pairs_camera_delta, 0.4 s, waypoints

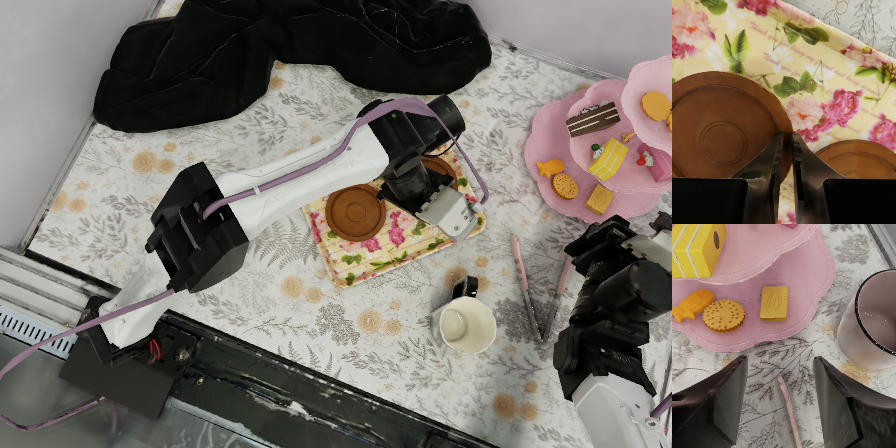R 418 20 654, 57 -65 51, 80 59 -14, 49. L 131 -28 734, 43 51 75, -66 74 -12, 6. Camera 765, 0 -21 -98

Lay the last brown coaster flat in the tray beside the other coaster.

R: position x=+0 y=+0 z=+0 rotation rx=-0.3 ry=-0.3 rz=+0.1 grip=+1 | L: position x=-2 y=+15 z=+21 rotation rx=-3.0 ry=-1.2 rz=+0.8 grip=-6
